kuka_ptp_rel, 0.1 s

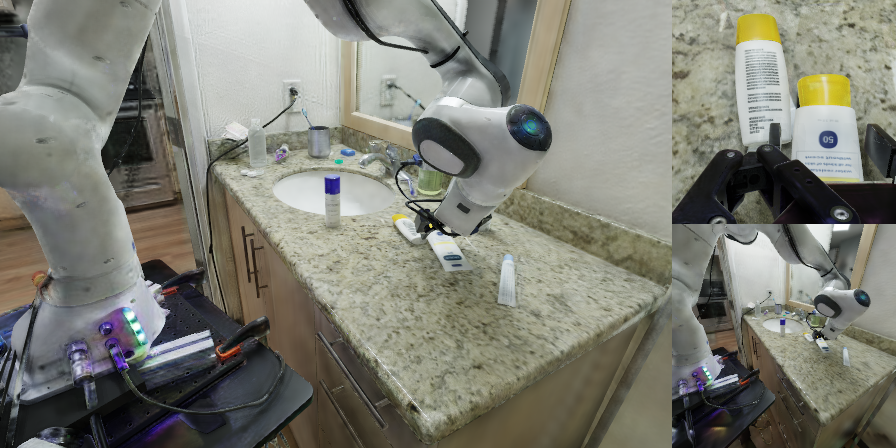R joints -25 32 -15 -109 60 122 48, 560 -275 26, 39 50 -77, 78 -63 -1, 65. Camera -92 -594 388, 65 62 -44, 69 -72 0

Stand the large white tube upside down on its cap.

GRIP(65.8)
